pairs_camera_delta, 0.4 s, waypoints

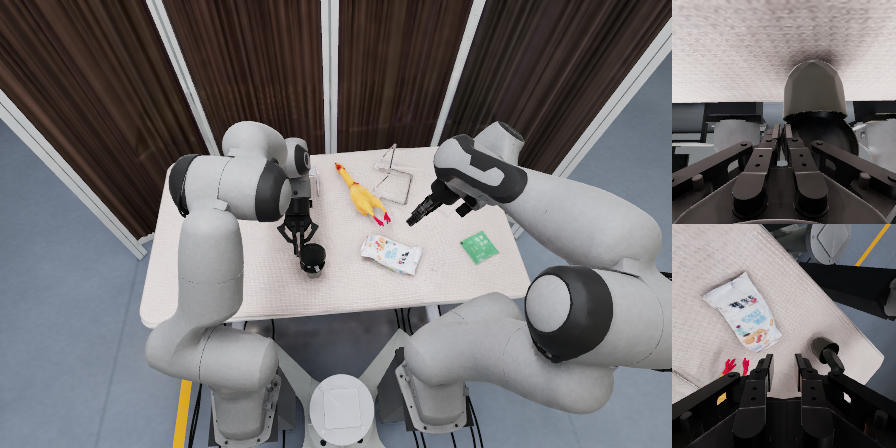R 215 -15 1034, -48 55 68, -64 32 -70, 22. L -111 79 1150, 5 100 -3, 100 -5 4, 4. Camera 1113, 0 -53 -85

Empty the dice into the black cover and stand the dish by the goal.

R: position x=+0 y=+0 z=+0 rotation rx=-0.1 ry=+0.0 rz=-0.1 grip=-1 | L: position x=+1 y=-1 z=-10 rotation rx=+3.3 ry=-0.3 rz=+0.1 grip=-4
